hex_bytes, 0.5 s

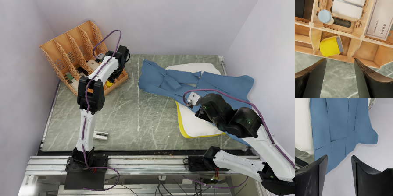R 314 668 361, 5 68 73, 38 -69 62, 45. L -181 870 673, -47 81 34, 50 -7 87, 54. Camera 963, 3 85 52, 100 -4 0

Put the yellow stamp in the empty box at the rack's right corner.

8008008008008008008177EC8238DC8637F6779723
